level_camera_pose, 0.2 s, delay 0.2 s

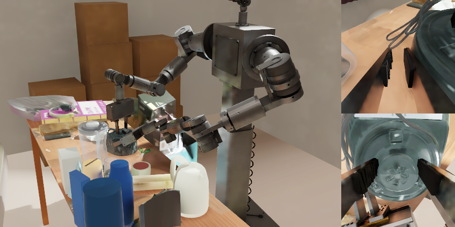R -270 786 1883, 0 100 2, 65 -2 76, 55. L -287 825 1791, -82 51 26, 33 6 94, 16. Camera 911, 0 34 94, 100 0 0
R433696721500600502565498576055 L428706698418551526533506594016

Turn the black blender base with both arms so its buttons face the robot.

R433697721500600502565498576014 L428706698418551526534507594017
